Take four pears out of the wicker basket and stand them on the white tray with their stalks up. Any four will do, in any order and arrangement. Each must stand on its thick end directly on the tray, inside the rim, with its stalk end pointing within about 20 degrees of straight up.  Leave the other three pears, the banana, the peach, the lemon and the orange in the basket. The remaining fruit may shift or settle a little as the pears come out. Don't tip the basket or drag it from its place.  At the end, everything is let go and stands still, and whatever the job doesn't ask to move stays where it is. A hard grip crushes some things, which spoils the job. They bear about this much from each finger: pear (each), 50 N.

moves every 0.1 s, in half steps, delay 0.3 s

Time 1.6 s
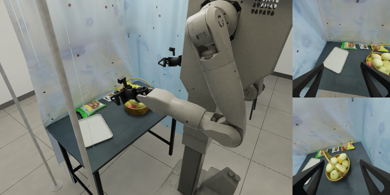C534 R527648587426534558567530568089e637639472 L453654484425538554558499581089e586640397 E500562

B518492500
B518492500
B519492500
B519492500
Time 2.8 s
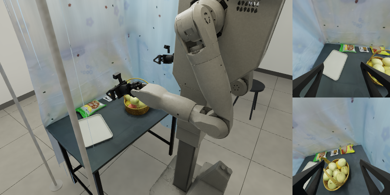C534 R519648599426534558567530568089e629639484 L445654496425538554558499581089e578640409 E500562

B519493500
B519493500
B518493500
B518492500
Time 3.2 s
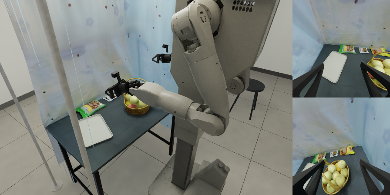C534 R516648603426534558567530568089e626639489 L442654501425538554558499581089e575640414 E500562

B518492500
B518492500
B519492500
B519492500
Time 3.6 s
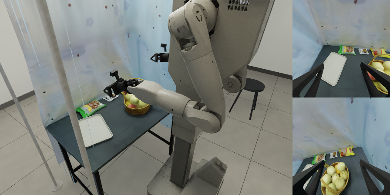C534 R513648607426534558567530568089e624639493 L439654505425538554558499581089e572640418 E500562

B519493500
B519493500
B518493500
B514494500
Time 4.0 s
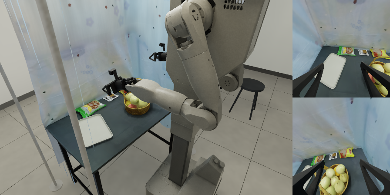C534 R511648611426534558567530568089e621639497 L437654509425538554558499581089e570640422 E500562

B509496500
B505497500
hold
hold
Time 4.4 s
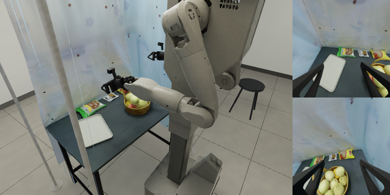C534 R508648615426534558567530568089e619639500 L434654513425538554558499581089e567640425 E500562

hold
L516522515499506496500
L531544532499510491500
L524532527500508493500
L524540522499510491500
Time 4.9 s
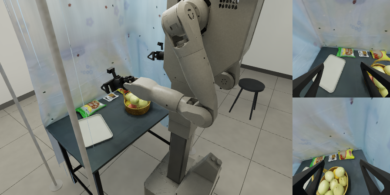C534 R508648616426534558567530568089e618639501 L434654513425538554558499581089e567640426 E500562

L529546526497512490500e486500481
L535552534497514490500e483500480
L539560536496516488500
L535556534498516487500
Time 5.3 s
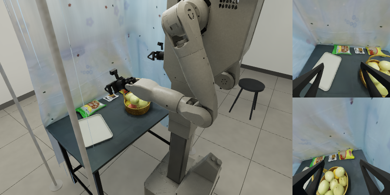C534 R508648616426534558567530568089e618639501 L439661519431542559563496577089e567640426 E500562

L533554535498516487500
L521536525499512491500
L519536523499512491500
L530544530499514488500
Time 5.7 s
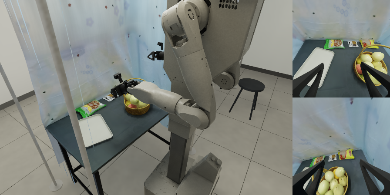C534 R508648616426534558567530568089e618639501 L447672526442549565571492570089e564640423 E500562

L536554536498516487500
L526536526499510491500
L521534525497510492500
L528544532497514490500
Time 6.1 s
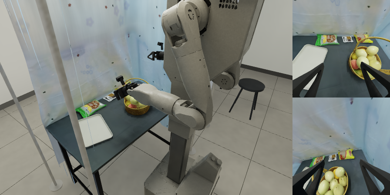C534 R508648616426534558567530568089e618639501 L453681532453554569577487563089e560641423 E500562

L536550538498516487500
L523536525499510491500
L522534523499510491500
L531544532499514488500
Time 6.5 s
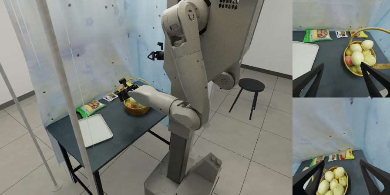C534 R508648616426534558567530568089e618639501 L461691539465559573582481555089e557642424 E500562

L536552538499516488500
L523534525500510493500
L519532523499510491500
L523538525497512490500
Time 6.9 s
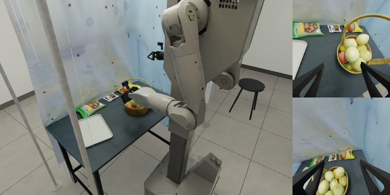C534 R508648616426534558567530568089e618639501 L466698544474562574584476549089e553644426 E500562

L521536529499512491500
L518530524500510493500
L507516512499504496500
L503514510499502498500
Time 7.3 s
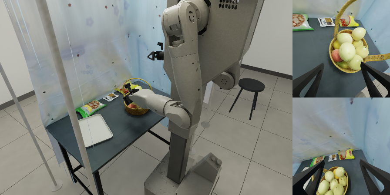C534 R508648616426534557567530568089e618639501 L472705549485564575586471542089e549645428 E500562

L506514515500504497500
L507514517
L505512514500504497500
L504510512
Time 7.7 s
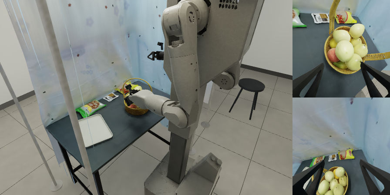C534 R508648616426534557567530568089e618639501 L474709552490565575587469539089e547646430 E500562

L504510512
L504510512499502498500
L505510514
L501504509
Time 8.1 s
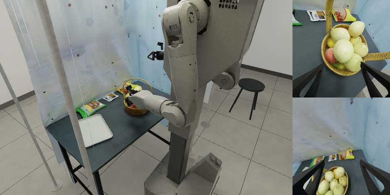C534 R508648616426534557567530568089e618639501 L475712554492566575587468537089e545647432 E500562

L501500504
hold
hold
L500510517
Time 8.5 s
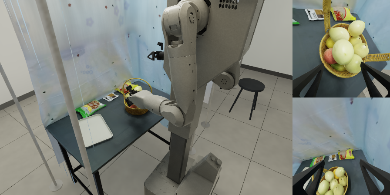C534 R508648616426534557567530568089e618639501 L475713556493566575587467537089e544647434 E500562

L501520532502502499500
L499526546
L495522544
L494512529
L495510524
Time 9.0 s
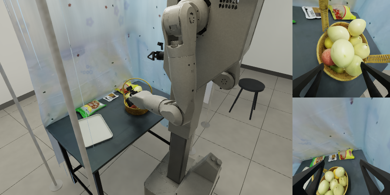C534 R508648616426534557567530568089e618639501 L476717559494566575587466536089e543648436 E500562

L495514521
L497516520
L497508520
L495504514
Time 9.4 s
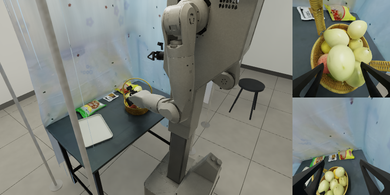C534 R508648616426534557567530568089e618639501 L475720565495565576587466535089e541649442 E500562

L495506511
L495508511
L497508512
L498506514
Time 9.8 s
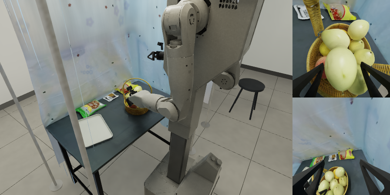C534 R508648616426534557567530568089e618639501 L475722568495565576587466535089e540649445 E500562

L497504510
L498502504
hold
hold
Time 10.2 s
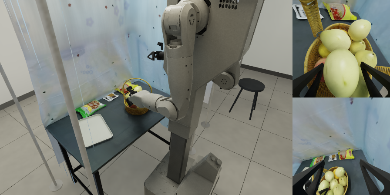C534 R508648616426534557567530568089e618639501 L475723570495565576587466535089e539649447 E500562

L498500501500500500494
L498500501500500500494
L498500501500500500488
L498498501500500500488
L500498500502500499488
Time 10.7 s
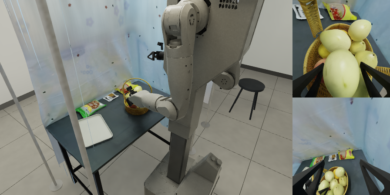C534 R508648616426534557567530568089e618639501 L475723570495565576587466535085e539649448 E500562

L501498502502500499488
L501498502500500500494
L501500502500500500494
L495480496497506502494
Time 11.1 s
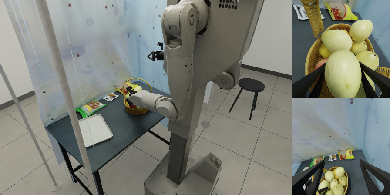C534 R508648616426534557567530568089e618639501 L474724570494566575587467536075e539649448 E500562

L489460491494512505504
L477456482485522511500
L457460475482528516500
L438472466480530520500
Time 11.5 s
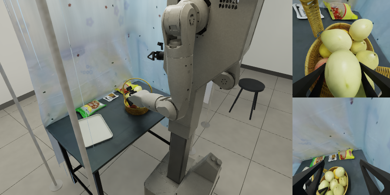C534 R508648616426534557567530568089e618639501 L475723569496567574588467535075e537649447 E500562

L430476465483528520500
L425484458481528521500
L423488455480530520500
L424492457480530517500
